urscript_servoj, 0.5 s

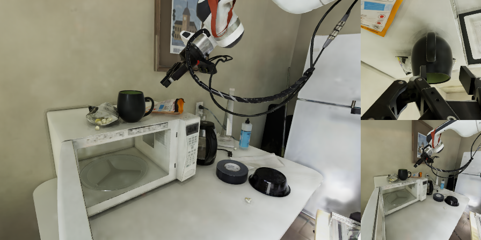R joints 11 7 -22 -102 48 121 -86, 687 10 456, 41 54 -73, -80 61 0, 50. Camera 197 552 534, 57 -76 -29, -79 -61 5
servoj([0.1865, 0.1149, -0.3833, -1.7776, 0.8450, 2.1069, -1.5022])
rq_move(111)

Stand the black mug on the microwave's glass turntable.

servoj([0.1647, 0.2555, -0.3603, -1.7174, 0.9071, 2.0872, -1.6287])
rq_move(110)
